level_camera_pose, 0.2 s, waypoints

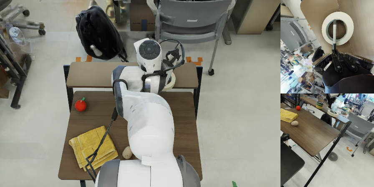R 29 856 634, 2 90 43, -42 39 -82, 12. Camera 1034, -1 86 51, 100 1 0
R507714409502590543458539418012

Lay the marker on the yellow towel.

R507701404502591542458539418000
